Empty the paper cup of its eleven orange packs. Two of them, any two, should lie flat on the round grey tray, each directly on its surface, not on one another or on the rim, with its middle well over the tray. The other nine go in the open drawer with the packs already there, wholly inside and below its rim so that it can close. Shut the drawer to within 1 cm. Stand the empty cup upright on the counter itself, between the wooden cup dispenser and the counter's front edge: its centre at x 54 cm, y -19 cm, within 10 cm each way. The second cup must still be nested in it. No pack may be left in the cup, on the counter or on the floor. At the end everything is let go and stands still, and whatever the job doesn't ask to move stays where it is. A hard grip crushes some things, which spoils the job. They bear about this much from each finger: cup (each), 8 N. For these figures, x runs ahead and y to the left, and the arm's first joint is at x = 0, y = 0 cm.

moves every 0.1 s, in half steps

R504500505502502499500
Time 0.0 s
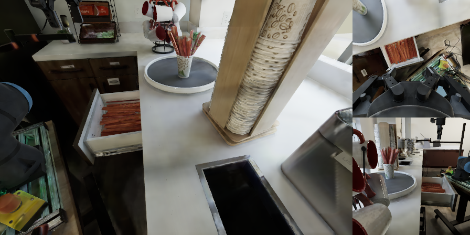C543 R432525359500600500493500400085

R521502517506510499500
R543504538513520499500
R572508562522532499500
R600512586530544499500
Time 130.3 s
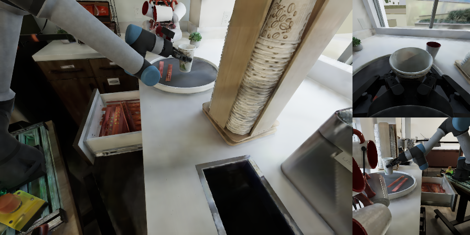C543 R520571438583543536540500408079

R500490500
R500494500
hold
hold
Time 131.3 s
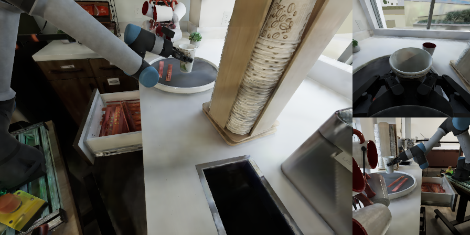C543 R521570430584542534537500407079

R500504291500524500500
R481504243500530500500
R456506213500534500500
R457506267500528500500
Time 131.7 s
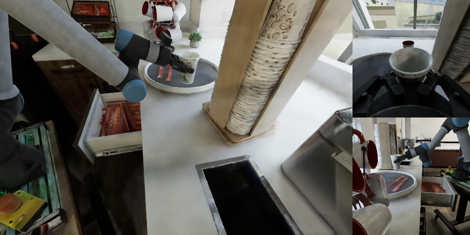C543 R520570399588542523525500403079

R433508249500532500500
R415510258501532502500
R406510272499530503500
R414510315499526503500
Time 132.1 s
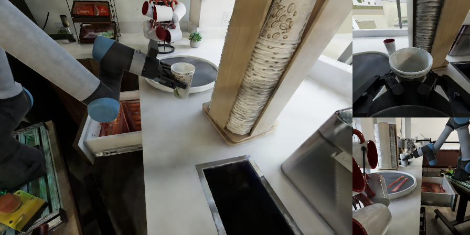C543 R513570373590542513514500401079

R435508376498518501500
R458508427500510500500
R475506463
R486506482
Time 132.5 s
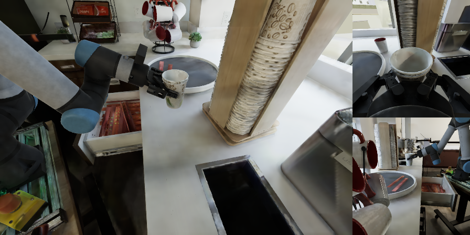C543 R506571359591542506507500400079

R491504491
R494504496
R497504497
hold
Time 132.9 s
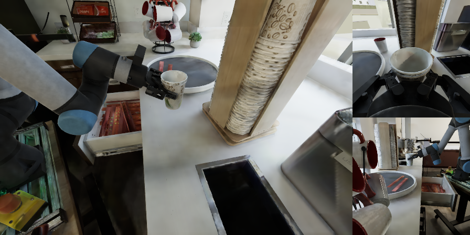C543 R505571358591542506506500400079

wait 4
R503522501
R505570502
R503618501
R498630501
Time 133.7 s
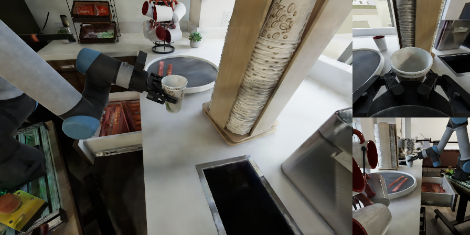C543 R505575358591542506507500400079

R496606502
R496572500
R496542502
R498524501
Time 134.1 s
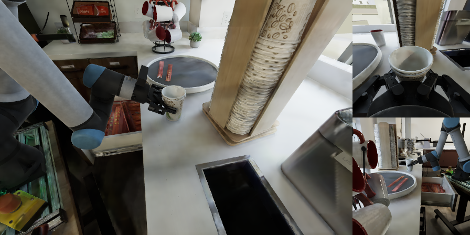C543 R505587358591542506507500400079

R498514501
R498510501
R498506501
R498504501
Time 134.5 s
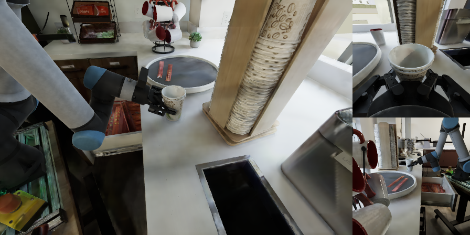C543 R505589358591542506507500400079

hold
hold
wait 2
R502498499500500500506
R502498499500500500506
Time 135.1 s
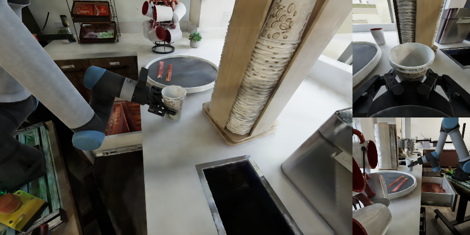C543 R505589358590542506507500400079

R502498499500500500506
R502498499500500500506
hold
hold
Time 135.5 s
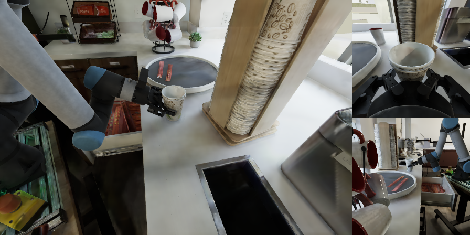C543 R505589358590543506507500400085

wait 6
R489494500
R478490499
R467484500
R460482498
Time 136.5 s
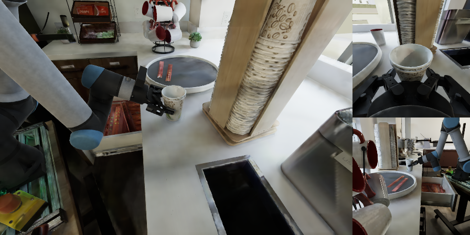C543 R503587358591542506507500400085

R455482498
R455482498
R457480497
R460474498
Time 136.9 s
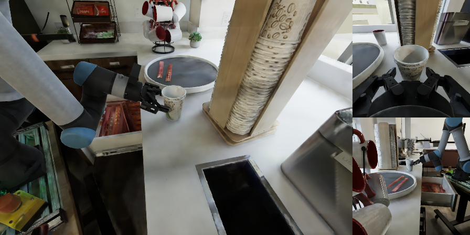C543 R498585357591542506507500400085

R462472498
R462468499
R462468499
R462468499
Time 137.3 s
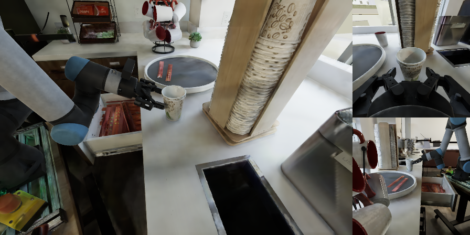C543 R495580357591542506507500400085

R462468499
R466470498
R466470498
R469468499
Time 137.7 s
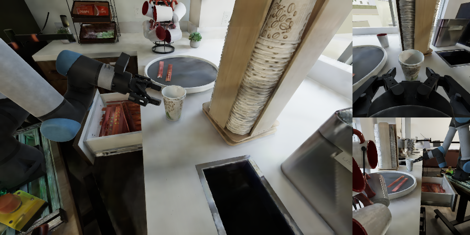C543 R491576357591542506507500400085

R469466499
R469464499
R469464499
R473472499
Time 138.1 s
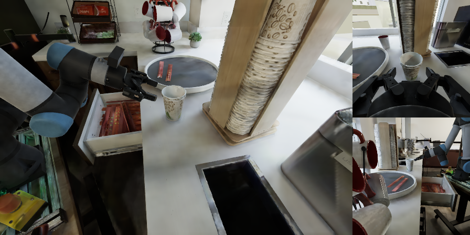C543 R488571357591542506507500400085

R480482500
R487492499
R491498500
R494502501
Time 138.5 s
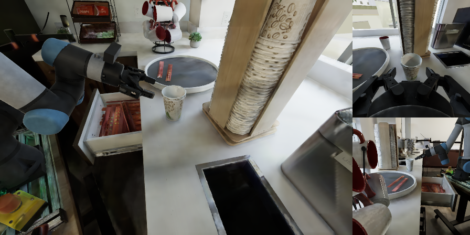C543 R486569356591542506507500400085

R494504501
R496506500
R496504500
R498504501
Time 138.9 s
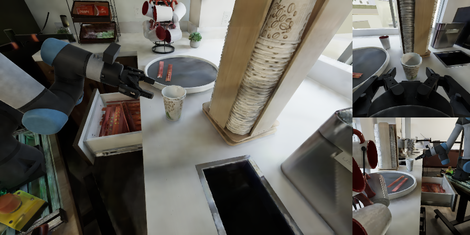C543 R486569356590542506507500400085

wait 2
R501502502
R498510510501498506500
R493520523502496510500
R487532539504492518500
R477542556505490526500
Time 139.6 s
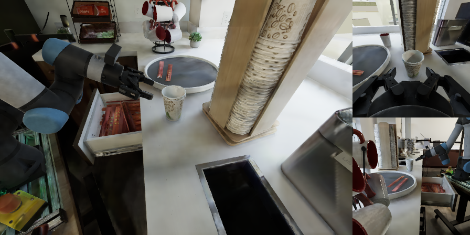C543 R484572359588546507508501400085

R467554574507486534500
R453564587507484541500
R439574598508482547500
R420580606509482553500
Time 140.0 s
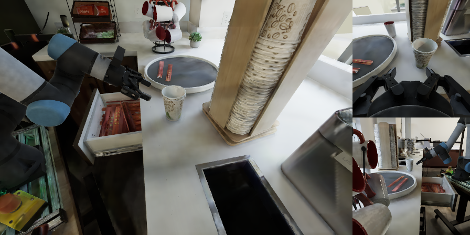C543 R479581368579560514514505401085

R402586610507482558500
R383588610504482562500
R363588605501482565500
R345584598498482569500
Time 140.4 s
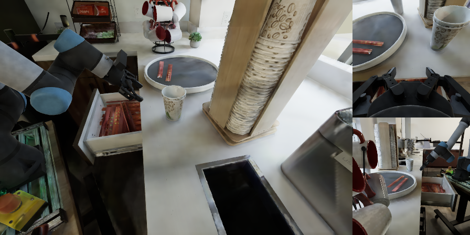C543 R465592381559578521519511402085

R327580589494484570500
R313572577491486572500
R302564563488488571500
R295554546483488569500
